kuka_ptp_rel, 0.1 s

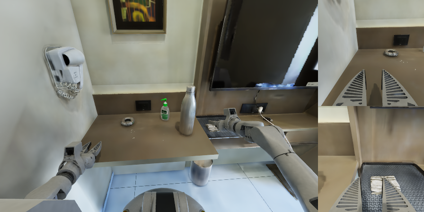R joints -73 -29 0 -93 27 -42 4, 489 -349 53, 88 7 -47, 8 -100 1, 58. L joints 119 6 -18 -129 -13 23 -6, 265 370 62, 96 7 -28, 7 -100 0, 45. Base. Camera -241 26 555, 89 1 -46, 0 -100 0

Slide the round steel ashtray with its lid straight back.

R: GRIP(59.8)
L: GRIP(45.2)
